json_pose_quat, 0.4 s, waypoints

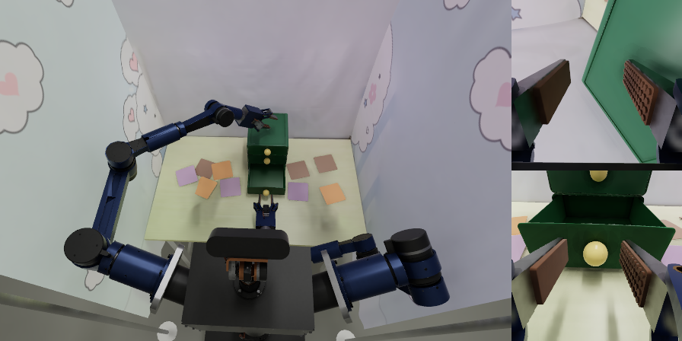R 414 -35 72, 95 1 -30, 1 -100 -1, 46. L 680 -49 286, 38 -66 -64, -31 56 -76, 46. Camera -187 -29 1282, 52 3 -85, 4 -100 -1
{"right": {"position": [0.414, -0.035, 0.072], "rotation": [0.004, -0.808, -0.002, -0.590], "gripper": 0.046}, "left": {"position": [0.680, -0.049, 0.286], "rotation": [0.112, -0.231, 0.877, -0.407], "gripper": 0.046}}

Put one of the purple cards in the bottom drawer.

{"right": {"position": [0.491, -0.113, 0.120], "rotation": [0.026, -0.751, 0.131, -0.646], "gripper": 0.045}, "left": {"rotation": [0.111, -0.232, 0.877, -0.406], "gripper": 0.045}}
